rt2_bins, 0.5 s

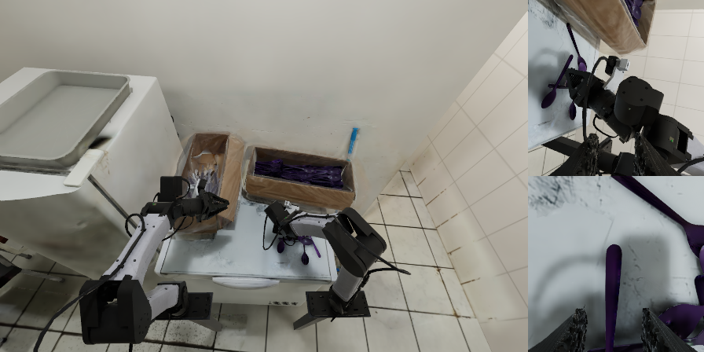R 290 -116 61, 43 -13 -89, -28 -96 0, 36. L 274 123 278, 31 -86 -41, 12 -39 91, 25. Camera -116 12 940, 62 -3 -79, -1 -100 3

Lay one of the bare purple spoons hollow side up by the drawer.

0 129 129 124 128 128 127 157 128 125 126 124 131 127 190
